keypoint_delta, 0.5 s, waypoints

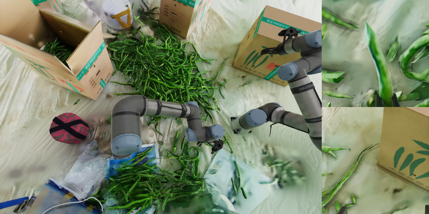R 716 795 682, -2 88 47, 100 -1 7, 87. L 320 1094 171, 0 100 0, -71 0 -70, 14. Camera 1196, 3 93 35, 100 -4 0

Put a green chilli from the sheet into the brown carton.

L420350575519501492497501496
